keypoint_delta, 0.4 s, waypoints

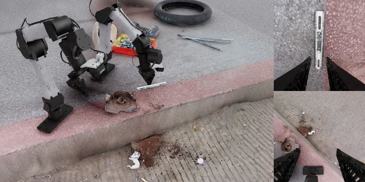R -164 569 795, 43 88 -21, -43 0 -90, 94. L 62 839 1231, 16 99 5, 35 -1 -94, 41. Camera 881, 0 59 80, 100 0 0

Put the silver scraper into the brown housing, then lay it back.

L498532499496501507500498499
